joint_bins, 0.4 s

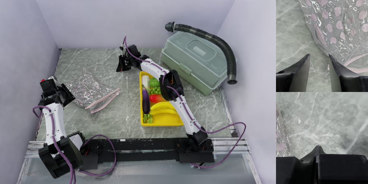R joints 34 151 131 -20 -25 22, 494 128 54, 35 73 -58, 52 -67 -53, 0. L joints 25 55 41 -37 8 -17, 239 373 125, 63 12 -77, 51 -81 29, 35. Camera -206 22 942, 51 -2 -86, -2 -100 1

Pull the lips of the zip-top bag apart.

128 128 128 128 128 128 0 89 92 118 126 114 150 104
